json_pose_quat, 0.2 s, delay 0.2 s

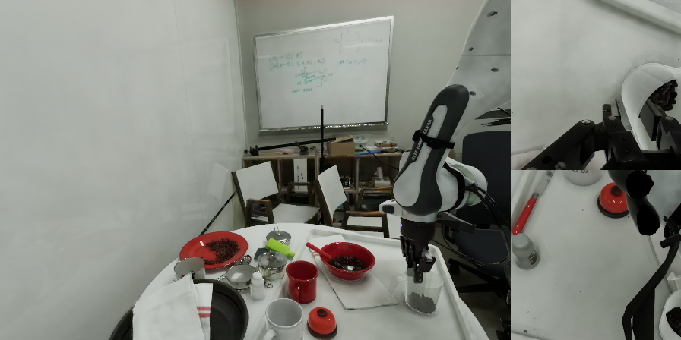R 393 -145 69, -3 6 -100, -47 88 7, 23. Camera 402 562 533, 55 -80 -24, -83 -55 -7
{"arm": {"position": [0.393, -0.145, 0.069], "rotation": [0.007, 0.242, -0.970, -0.034], "gripper": 0.023}}

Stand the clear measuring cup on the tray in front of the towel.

{"arm": {"position": [0.393, -0.148, 0.125], "rotation": [0.009, 0.240, -0.970, -0.034], "gripper": 0.063}}
